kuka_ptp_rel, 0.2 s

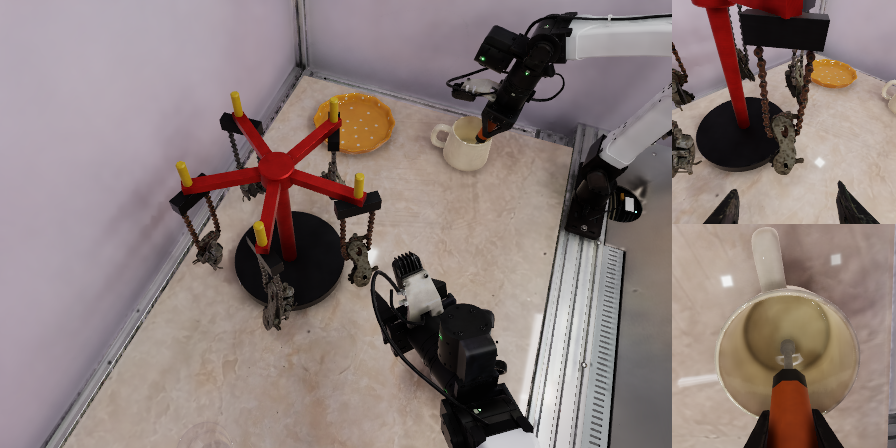R joints -6 76 55 -59 -1 -1, 250 -421 106, 17 -1 -99, -8 -100 -1, 24. L joints -52 80 45 16 -10 -7, 295 75 213, 71 -63 -32, -65 -76 6, 60. Camera 242 413 885, 23 -50 -83, -91 -41 0

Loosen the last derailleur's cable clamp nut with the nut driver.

R: PTP_REL {A1 0.01, A2 0.23, A3 -0.08, A4 0.16, A5 -0.06, A6 0.02}
R: GRIP(38.2)
L: GRIP(59.7)
